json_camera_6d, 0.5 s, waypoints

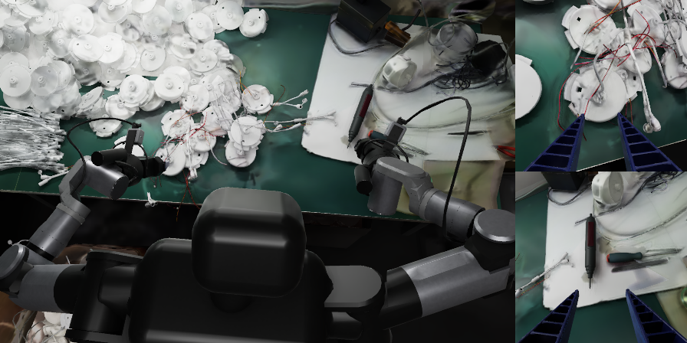R 333 -76 1245, 17 -44 88, 90 43 4, 59. L -290 -26 1316, 32 -18 93, 95 3 -32, 43. Camera 1320, 1 -33 -94
{"right": {"position": [0.333, -0.076, 1.245], "rotation": [0.401, -0.789, -0.465, 0.901, 0.432, 0.044], "gripper": 0.059}, "left": {"position": [-0.290, -0.026, 1.316], "rotation": [-0.036, -0.982, -0.183, 0.946, 0.025, -0.323], "gripper": 0.043}}

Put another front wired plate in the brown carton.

{"right": {"position": [0.333, -0.076, 1.245], "rotation": [0.400, -0.790, -0.465, 0.901, 0.431, 0.043], "gripper": 0.060}, "left": {"position": [-0.279, -0.037, 1.362], "rotation": [-0.060, -0.981, -0.183, 0.927, 0.014, -0.375], "gripper": 0.044}}
